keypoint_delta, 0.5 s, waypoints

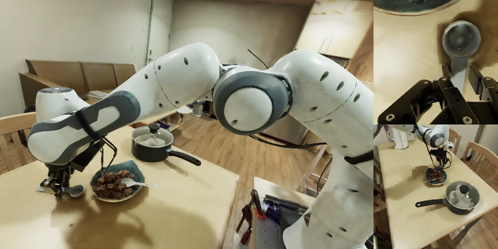R -323 495 416, -5 100 0, 3 1 -100, 32. Camera 511, 8 40 91, 98 -20 0

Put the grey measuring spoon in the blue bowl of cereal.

R500500502502500468499500531
